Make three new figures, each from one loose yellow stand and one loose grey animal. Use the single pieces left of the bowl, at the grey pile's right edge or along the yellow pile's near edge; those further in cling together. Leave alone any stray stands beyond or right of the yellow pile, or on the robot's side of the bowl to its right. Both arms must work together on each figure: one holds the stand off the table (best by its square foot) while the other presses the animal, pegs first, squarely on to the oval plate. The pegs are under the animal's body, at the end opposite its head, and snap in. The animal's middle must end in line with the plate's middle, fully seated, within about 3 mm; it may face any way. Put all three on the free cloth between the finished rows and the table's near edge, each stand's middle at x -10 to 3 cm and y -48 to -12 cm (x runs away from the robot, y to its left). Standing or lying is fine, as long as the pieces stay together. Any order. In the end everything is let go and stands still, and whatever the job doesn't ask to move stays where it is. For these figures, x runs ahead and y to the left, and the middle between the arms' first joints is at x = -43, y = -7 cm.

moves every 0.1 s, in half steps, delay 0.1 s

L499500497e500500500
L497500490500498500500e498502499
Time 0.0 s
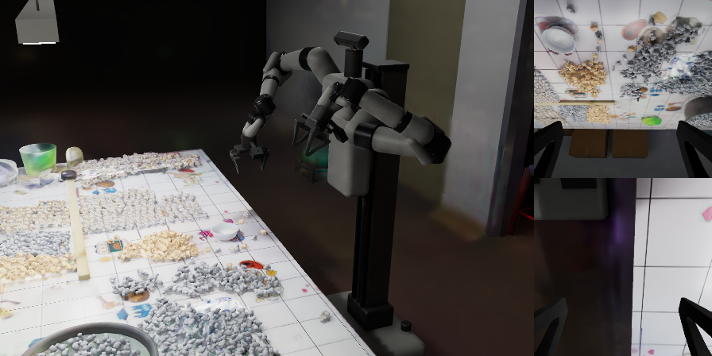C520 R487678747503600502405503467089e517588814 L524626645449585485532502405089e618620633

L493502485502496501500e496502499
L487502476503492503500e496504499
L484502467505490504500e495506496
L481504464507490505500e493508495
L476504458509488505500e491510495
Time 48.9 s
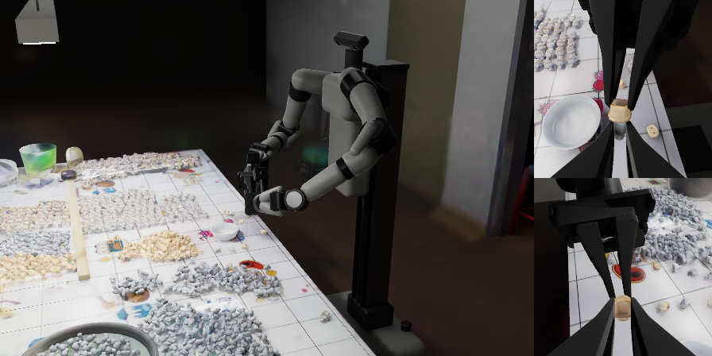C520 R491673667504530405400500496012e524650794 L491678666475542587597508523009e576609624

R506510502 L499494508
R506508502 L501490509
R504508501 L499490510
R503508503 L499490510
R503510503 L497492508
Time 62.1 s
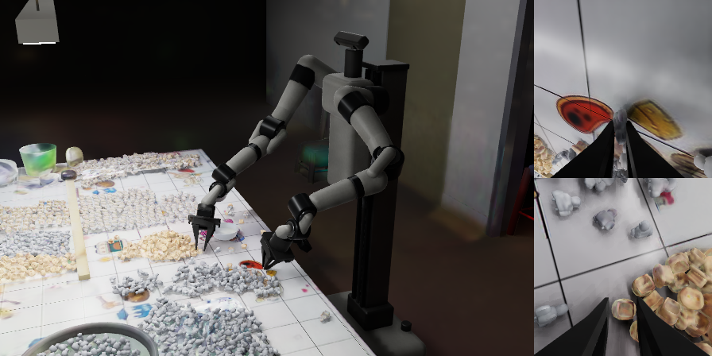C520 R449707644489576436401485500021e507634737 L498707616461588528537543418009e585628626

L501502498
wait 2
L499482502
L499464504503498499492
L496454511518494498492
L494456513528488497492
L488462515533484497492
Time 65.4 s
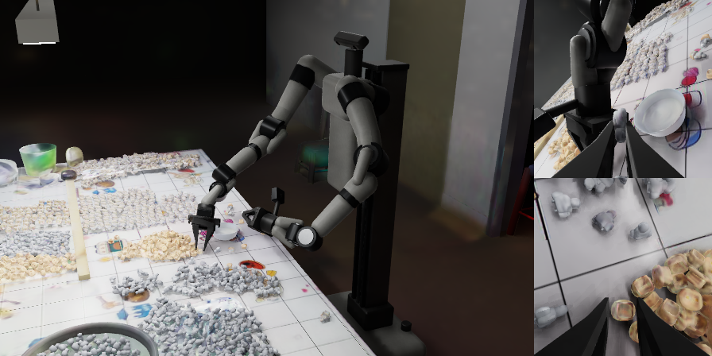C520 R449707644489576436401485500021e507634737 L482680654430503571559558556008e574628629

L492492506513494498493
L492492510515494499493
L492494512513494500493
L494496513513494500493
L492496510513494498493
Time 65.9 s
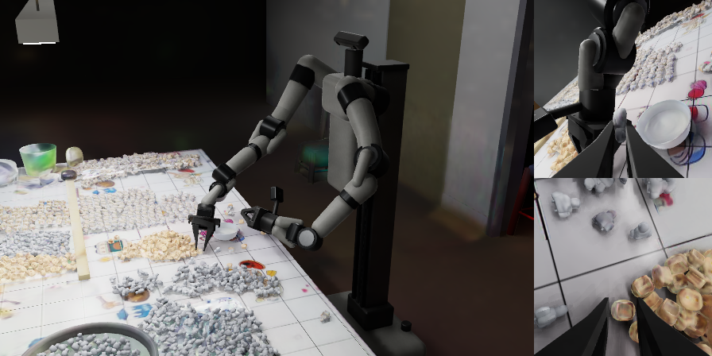C520 R449707644489576436401485500021e507634737 L481679656427497568557552564008e575629629

L493496508511494499493
R500500500498502499478 L496498505506498500493
R499500502498502499478
R501502503500500500488
R502500501500500500488
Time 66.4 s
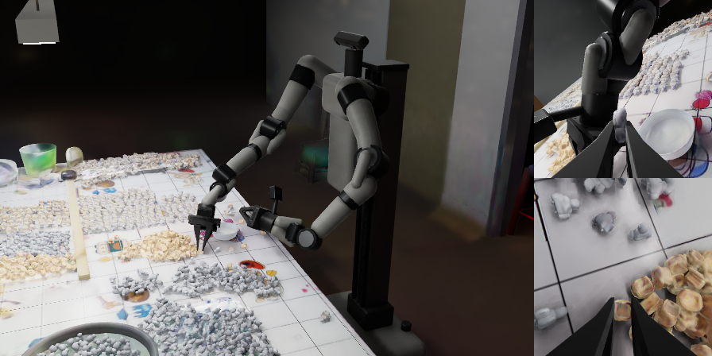C520 R449706643488576436401485501013e507634737 L480678657425494566556549567008e575630630

R499500502501500498488
hold
hold
hold
hold
R502482501
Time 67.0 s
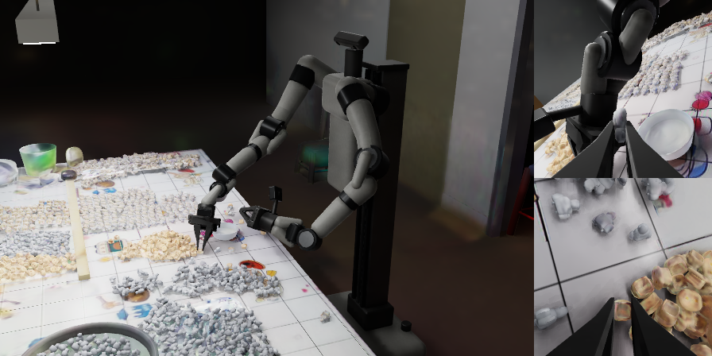C520 R449706643489576436401485500013e507635739 L480679657425494566556548568008e575630630

R501464503498502499490
R505446510491506490490
R510444520483510481490
R515456531481510474490
R522474535480512472490
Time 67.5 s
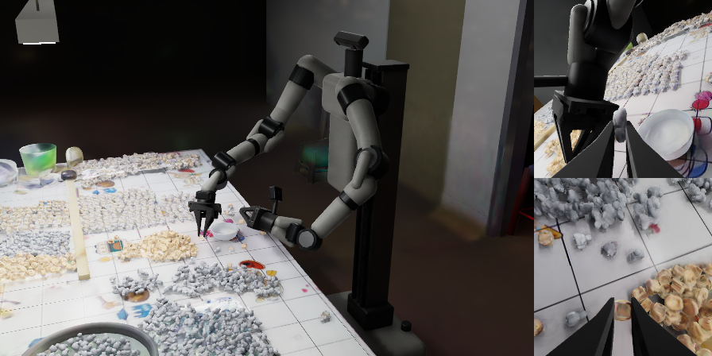C520 R452692644494568427400497506013e506639748 L480679657425494566556548568008e575630630

R524476536480512472490
R524476534480512472490
R525474532480512472490
R527474533479514474490
R531476534479514474490
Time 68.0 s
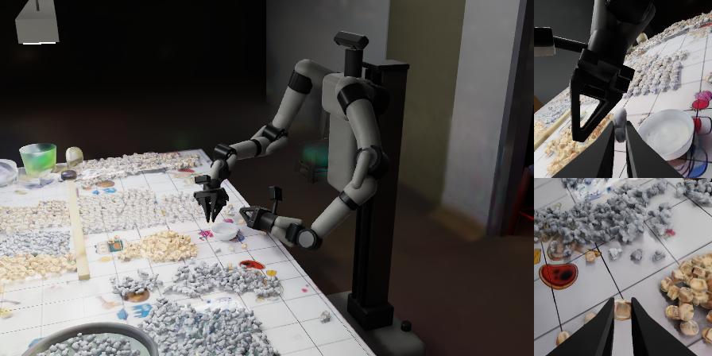C520 R459683651502553415404524513013e511648760 L480679657425494566556548568008e575630630

R532480535478512471490
R532482535480512472490
R532480535480512472490
R536478531478512471490
R536482531480512472490
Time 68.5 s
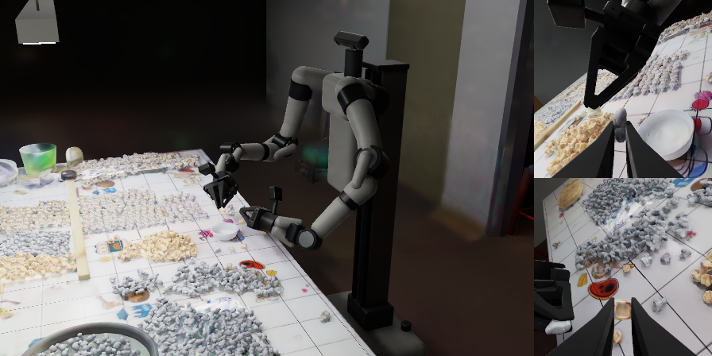C520 R467675659503533405415550515013e521658767 L480679657425494566556548568008e575630630

R534490524483510475490
R526494517488508481490
R519496513490506486490
R513494511491506489490
R508496507496504492490
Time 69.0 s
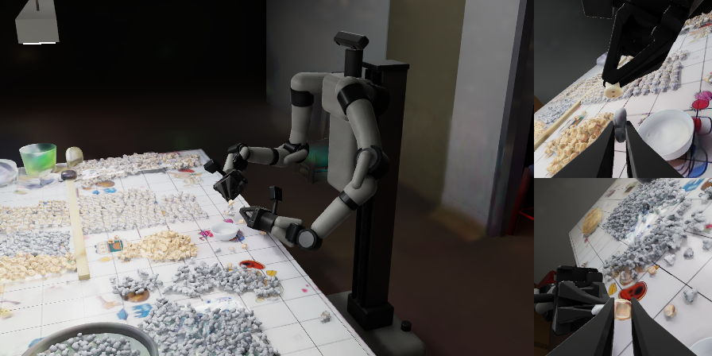C520 R473672663501520402425565513013e531664770 L480679657425494566556548568008e575630630

R508500503496504492490
R508496501493504491490
R510498501491504490490
R508500501493506491490
R508498501493506491490
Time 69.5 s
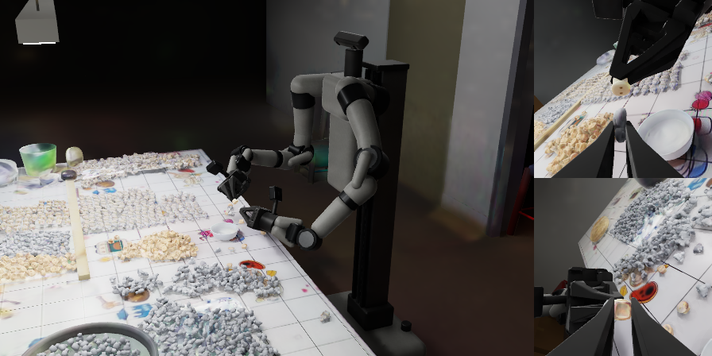C520 R475672664500515401430571511013e536666769 L480679657425494566556548568008e575630630

R506496500493506491490
R502498501496504494490
hold
R496496501
R496496501
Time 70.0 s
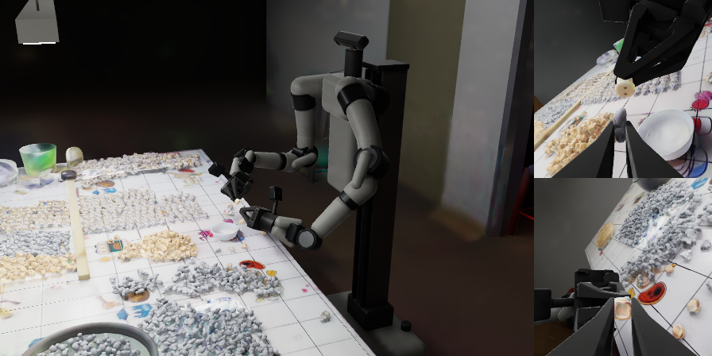C520 R477672663499512401434574510013e539668768 L480679657425494566556548568008e575630630

R496498501
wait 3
L498500506
L497498509
L497498508
L499498510
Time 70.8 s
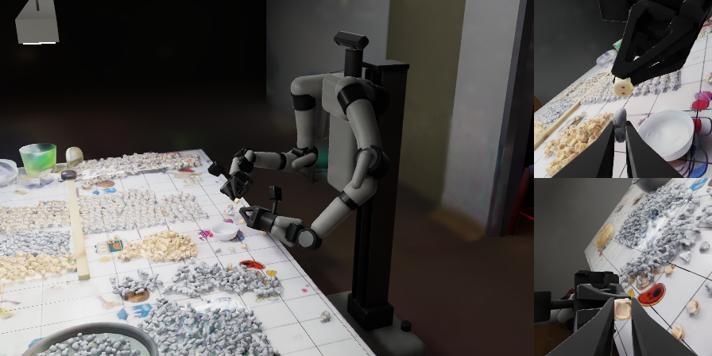C520 R476672664499512401434574510013e539668768 L480678658425493566556548568008e575630630

L499500510
L499500510
L496498505
L495496507
L494492511
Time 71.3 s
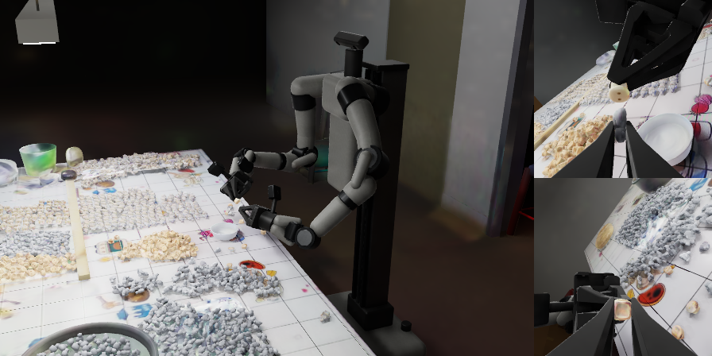C520 R476672664499512401434574510013e539668768 L479678660425493566556547568008e575630630

L494492506
L494492506
L493492508
L494492511
L495492509
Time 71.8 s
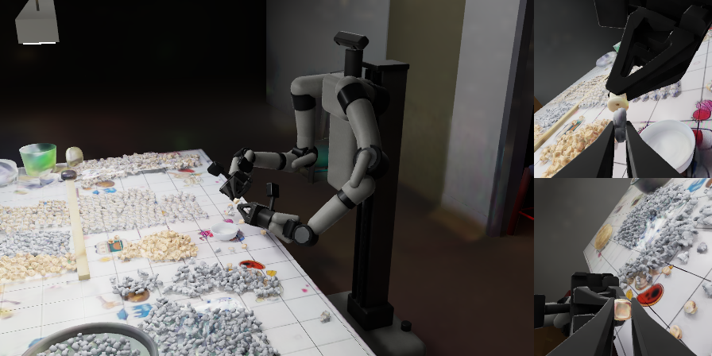C520 R476672664498512401434574511013e539668768 L478677661425493566556547569008e575629630

L494490511
L494490511
L494492511
L494490513
L494490511
